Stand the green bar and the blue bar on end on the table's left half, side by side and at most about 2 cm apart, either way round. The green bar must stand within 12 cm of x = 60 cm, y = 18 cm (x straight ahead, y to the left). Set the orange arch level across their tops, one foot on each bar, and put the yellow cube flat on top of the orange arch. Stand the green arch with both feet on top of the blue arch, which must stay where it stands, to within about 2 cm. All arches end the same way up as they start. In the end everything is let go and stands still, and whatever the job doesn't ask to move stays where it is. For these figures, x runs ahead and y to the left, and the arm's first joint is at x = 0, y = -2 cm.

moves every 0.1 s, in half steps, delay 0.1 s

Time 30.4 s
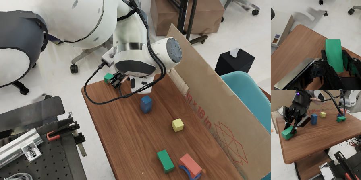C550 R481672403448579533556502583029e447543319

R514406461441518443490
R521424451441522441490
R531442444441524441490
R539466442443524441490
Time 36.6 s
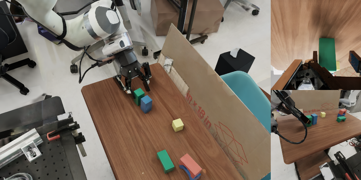C550 R509674384539570440582503557057e419551352

R496376466517502513500
R506382426521502519500
R520416385529500526500
R530448360536500530500
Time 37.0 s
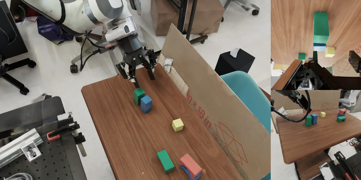C550 R514657380536576446582502558057e420540344

R534476350542498532500
R532492352544498532500
R526502360544496532500
R525506372544496532500
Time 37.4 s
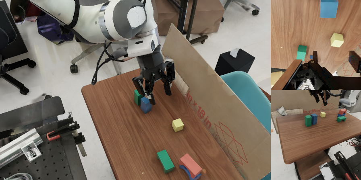C550 R526655357524589462581503559057e427530329

R525508380544496530500
R532508384544496528500
R538508384541496526500
R542508384539496524500
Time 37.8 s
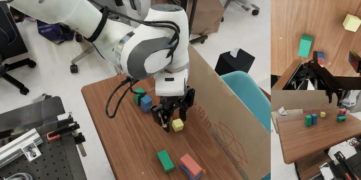C550 R533658339512597479580503560057e434527316

R542512394533496520500
R545518407529496516500
R533532442521498513500
R521546473513498509500
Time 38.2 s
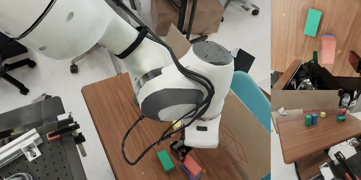C550 R542659317503600496578500562057e441529304

R506540502506500508500
R497528518504500506500
R495514522504500504500
R495504518
